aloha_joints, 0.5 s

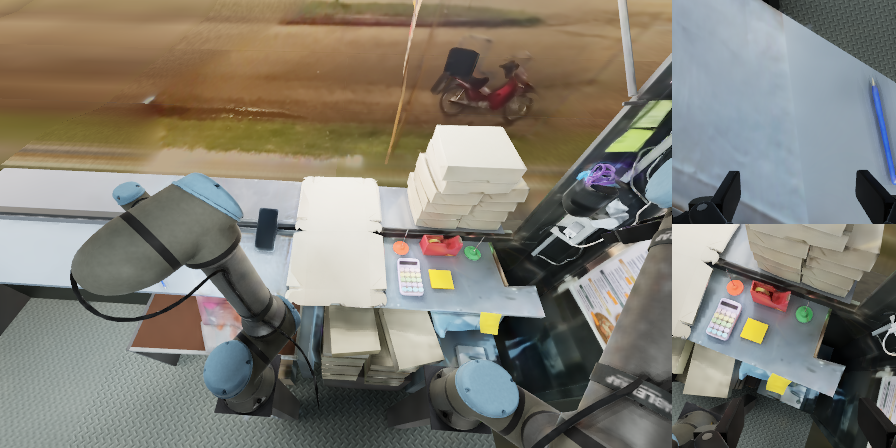R joints -121 -63 -91 -102 107 -51, 244 -518 512, 38 12 -92, 36 -93 3, 87. L joints -33 -103 -113 -53 88 -154, 397 658 100, 0 0 -100, -50 86 0, 88. Camera -116 40 948, 62 4 -78, 6 -100 0
[-0.580, -1.792, -1.979, -0.929, 1.542, -2.681, 1.00, -2.120, -1.096, -1.586, -1.781, 1.869, -0.897, 1.00]

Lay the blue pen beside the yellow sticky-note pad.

[-0.388, -1.873, -1.930, -0.895, 1.544, -2.762, 1.00, -2.120, -1.096, -1.586, -1.781, 1.869, -0.897, 1.00]
